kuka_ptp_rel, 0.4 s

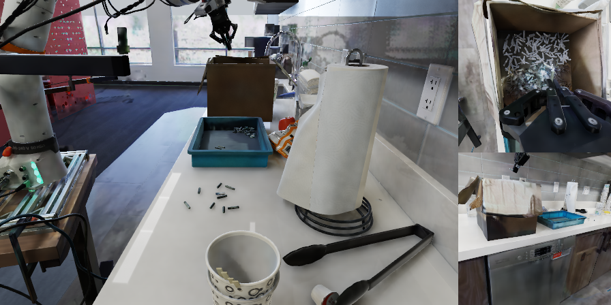R joints 23 22 2 -79 -2 128 135, 718 324 319, 38 18 -91, 88 -37 30, 5. Camera 383 -968 380, 23 89 -39, 97 -25 0

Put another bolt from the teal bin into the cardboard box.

PTP_REL {A1 0.57, A2 0.02, A3 -0.75, A4 0.03, A5 0.39, A6 0.01, A7 -0.21}
GRIP(0.0)
